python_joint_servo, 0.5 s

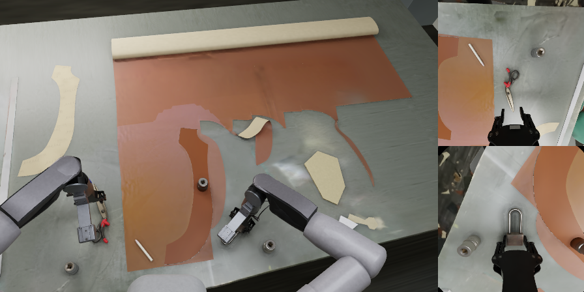R joints 108 58 -120 -106 12 -1 73, 362 -228 23, -6 7 -100, 73 68 1, 47. L joints -132 51 134 -100 -5 -40 -69, 422 258 122, 12 2 -99, -20 98 0, 44. Camera -4 -6 1191, 51 -13 -85, -7 -99 10
right.servo_j([1.893, 1.021, -2.103, -1.854, 0.210, -0.018, 1.282])
right.gripper.move(0.047)
left.servo_j([-2.304, 0.897, 2.339, -1.740, -0.083, -0.690, -1.210])
left.gripper.move(0.044)

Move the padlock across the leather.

right.servo_j([1.886, 1.014, -2.109, -1.843, 0.212, -0.023, 1.278])
right.gripper.move(0.065)
left.servo_j([-2.304, 0.878, 2.343, -1.763, -0.148, -0.625, -1.228])
left.gripper.move(0.024)
